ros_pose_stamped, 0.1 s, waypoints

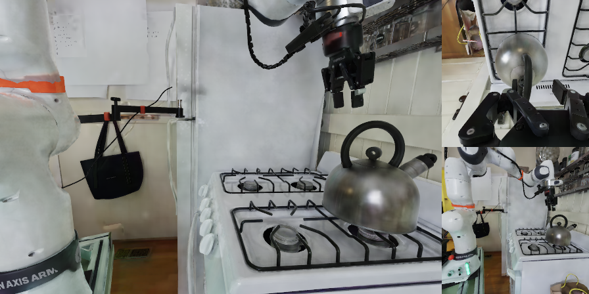R 616 -94 320, 23 -8 -97, 37 93 1, 58. Camera 159 -394 290, 41 90 -17, 91 -41 3
pose: {position: {x: 0.6162, y: -0.0940, z: 0.3202}, orientation: {x: 0.186, y: 0.975, z: -0.017, w: 0.119}}
gripper: {position: 0.0583}

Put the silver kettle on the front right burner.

pose: {position: {x: 0.6512, y: -0.1126, z: 0.3256}, orientation: {x: 0.206, y: 0.972, z: -0.024, w: 0.113}}
gripper: {position: 0.0590}
